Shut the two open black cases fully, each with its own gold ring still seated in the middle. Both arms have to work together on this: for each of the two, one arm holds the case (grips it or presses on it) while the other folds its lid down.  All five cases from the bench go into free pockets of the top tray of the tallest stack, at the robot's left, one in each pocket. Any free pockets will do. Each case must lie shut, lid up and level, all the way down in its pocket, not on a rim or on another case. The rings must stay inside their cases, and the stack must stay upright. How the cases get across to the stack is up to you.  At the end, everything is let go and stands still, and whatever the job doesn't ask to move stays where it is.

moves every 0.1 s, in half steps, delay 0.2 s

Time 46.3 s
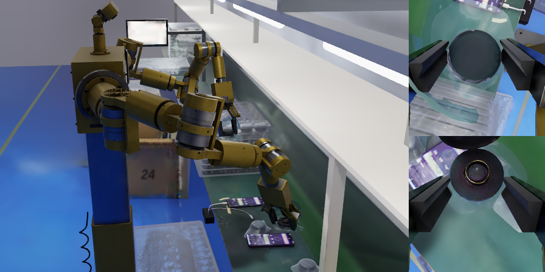C520 R569704597527587541585499447055e497600514 L528679742514594469410499456056e485634812

hold
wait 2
L500504526e493504517
L494514592497500504490e474520565
L482524669e446534617
L464526721e415536649
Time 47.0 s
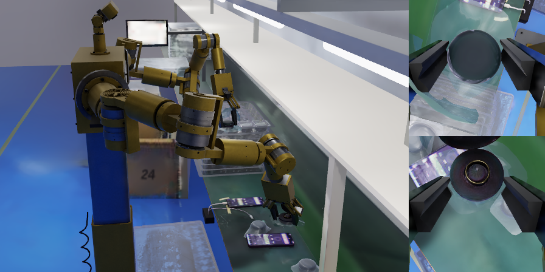C520 R570700596524587544588499453055e497600514 L527671751515594468410499456056e484630818

L448522733e396528650
L442512706502494498490e398516626
L457504637504494499490e427506580
L481502558e469500534
L496500512
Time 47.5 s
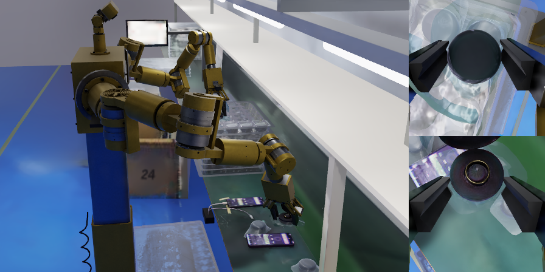C520 R570700596524587544588499453055e497600514 L517676800514594469410499456056e465637848

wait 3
R501502504e504500503
R506510515496498499490e516502515
R513518532494496499490e534504531
R520526558492496501490e551508550
R521534578490494500490e562514570
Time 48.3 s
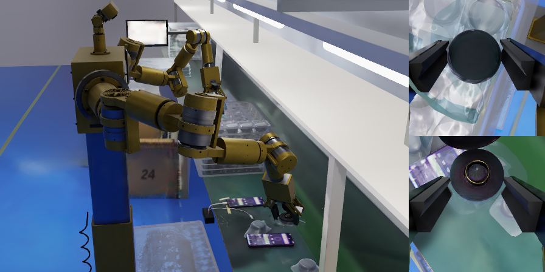C520 R572700598524587542588498453055e499600516 L515676804515594470411499455056e462637851

R519540602490492498490e568518585
R514548621490492498490e570524602
R502550644492490497490e567532617
R489554664494490497490e559540630
R473554680496492497490e549546643
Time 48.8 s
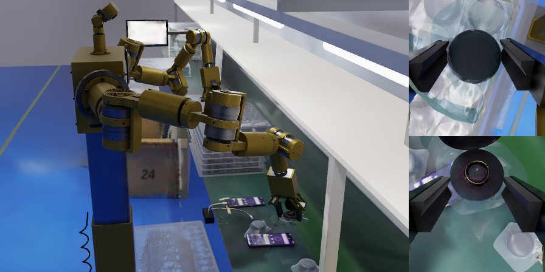C520 R578710620524590535590493456055e514605537 L515676804515594470411499455056e462637851

R454554695498492500490e534552651
R435550704502490500490e519554655
R414546707506492501490e501554652
R397542699508494501490e486552646
R384534689508494503490e473550636
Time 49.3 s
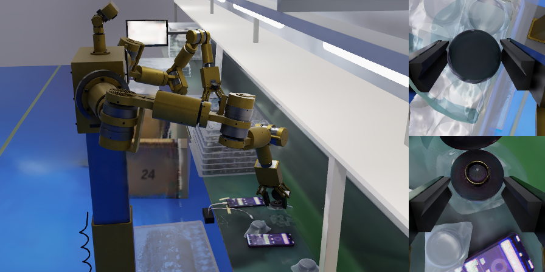C520 R570723666525590535591490460055e523616572 L515676804515594470411499455056e462637851

R379524674510494503490e463544626
R377516655511496506490e459536609
R385512630509496505490e458530593
R401506604507496505490e460524575
R424502575506498503490e468518554
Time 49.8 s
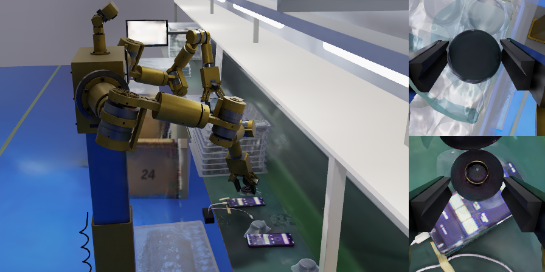C520 R544729709522588543592496461055e517627602 L515676804515594470411499455056e462637851

R453500543e479510531
R477500517e492504513
R493500505
hold
hold
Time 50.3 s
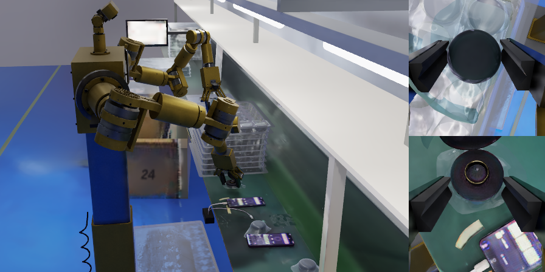C520 R531729723520586546592498462055e511631613 L515676804515594470411499455056e462637851

hold
R500518500e496510501
R500546500e487526506
R496554497e483530506
R494532497e491516503
R496508499
hold
